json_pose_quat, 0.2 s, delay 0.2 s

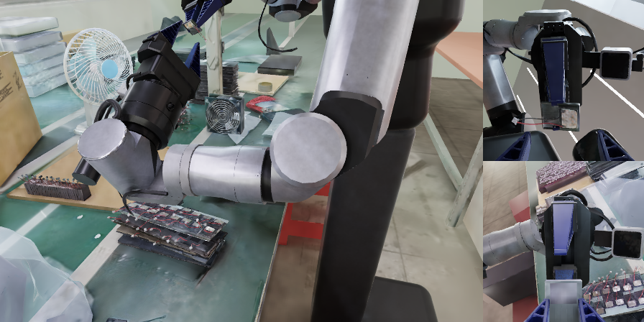R 312 83 381, 0 93 -38, 90 -16 -39, 22. L 312 119 365, 4 -88 47, 42 44 79, 49. Camera 50 712 461, 23 -84 -49, -97 -26 0
{"right": {"position": [0.312, 0.083, 0.381], "rotation": [0.471, -0.701, -0.444, -0.301], "gripper": 0.022}, "left": {"position": [0.312, 0.119, 0.365], "rotation": [0.839, 0.499, 0.127, -0.173], "gripper": 0.049}}

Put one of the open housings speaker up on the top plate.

{"right": {"gripper": 0.011}, "left": {"position": [0.309, 0.104, 0.369], "rotation": [0.869, 0.444, 0.137, -0.173], "gripper": 0.047}}
